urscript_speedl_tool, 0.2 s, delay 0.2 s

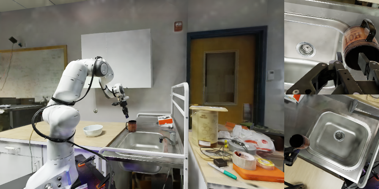R -154 271 1143, 28 96 -7, 7 5 100, 35. Camera 428, 0 4 100, 100 1 0

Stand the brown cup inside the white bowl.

speedl(in_tool([-0.028, 0.004, 0.007, 0.00, 0.00, 0.00]), a=5)
rq_move(154)
